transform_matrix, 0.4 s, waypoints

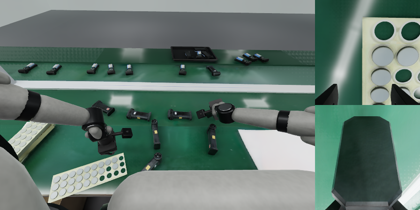R 541 -293 98, 46 -37 -81, 89 22 40, 28. L 332 269 79, -1 0 -100, -94 -33 1, 44. Base. Camera 67 62 649, 69 -1 -72, -1 -100 1
right matrix: -0.027 0.888 0.459 0.541 0.904 0.217 -0.369 -0.293 -0.427 0.405 -0.808 0.098; gripper: 0.028
left matrix: 0.335 -0.942 -0.010 0.332 -0.942 -0.335 0.003 0.269 -0.007 0.008 -1.000 0.079; gripper: 0.044
base: 0.000 0.000 0.000

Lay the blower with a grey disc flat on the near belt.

right matrix: 0.135 0.843 0.521 0.574 0.913 0.098 -0.396 -0.393 -0.385 0.529 -0.756 0.097; gripper: 0.000
left matrix: 0.347 -0.938 -0.008 0.296 -0.938 -0.347 0.009 0.302 -0.011 0.005 -1.000 0.048; gripper: 0.043
